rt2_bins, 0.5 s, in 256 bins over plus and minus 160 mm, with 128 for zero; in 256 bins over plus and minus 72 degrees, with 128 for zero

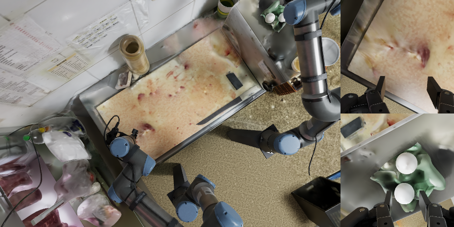R 595 -593 448, -1 0 -100, 90 -44 0, 40. L 479 360 272, 1 0 -100, 51 -86 0, 59. Camera 448 141 1447, 4 -2 -100, -55 -84 0

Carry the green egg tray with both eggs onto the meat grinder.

1 128 128 128 128 128 128 139 128 128 128 128 128 128 86
